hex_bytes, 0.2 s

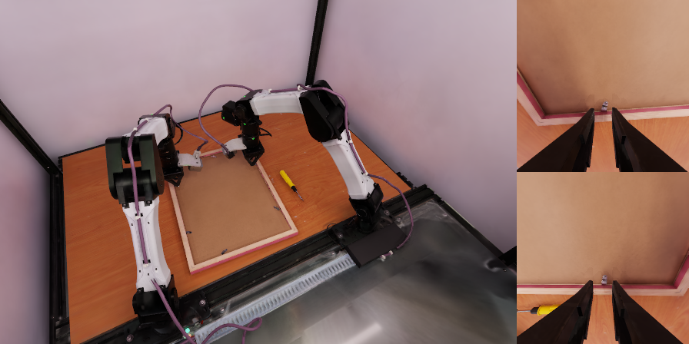R -27 739 690, 0 100 -1, -32 1 95, 23. L -282 742 600, -1 100 -1, 28 -1 -96, 21. Camera 782, 0 76 65, 100 0 0

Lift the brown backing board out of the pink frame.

7FF7FF8457F88067FCB9D80080783C800800800BEF
